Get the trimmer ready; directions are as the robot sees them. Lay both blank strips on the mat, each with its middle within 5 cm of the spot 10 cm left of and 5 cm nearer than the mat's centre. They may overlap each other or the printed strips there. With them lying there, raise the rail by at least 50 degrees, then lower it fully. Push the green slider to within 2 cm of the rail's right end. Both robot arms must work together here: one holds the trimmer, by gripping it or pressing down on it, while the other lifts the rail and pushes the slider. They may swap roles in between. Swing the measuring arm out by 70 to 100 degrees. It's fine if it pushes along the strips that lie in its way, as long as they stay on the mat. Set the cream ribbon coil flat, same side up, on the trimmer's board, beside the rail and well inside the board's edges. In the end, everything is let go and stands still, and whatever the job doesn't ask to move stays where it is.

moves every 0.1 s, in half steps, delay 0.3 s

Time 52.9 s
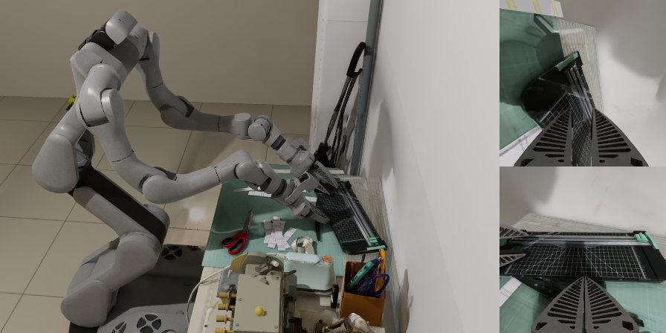C535 R568813625569570516524499403000e430751599 L579803661577555469552417480033e436752724

R484498502 L469476547
R478500500 L465472554
R478502498 L471476549
R476500498 L469476547
R472500501 L465472554
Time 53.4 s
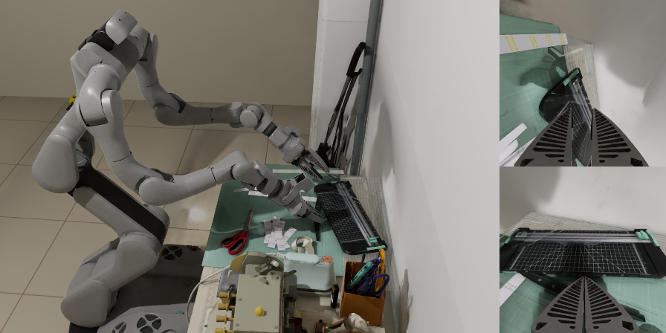C535 R564813626570570517524499403000e427753599 L571797674578555469551417480033e426753732

R476500502 L469474547
R476500504e483506492 L467476546
R472500505e481506492 L465472552
R475500509 L469476547
R469502513 L484486522e483484530
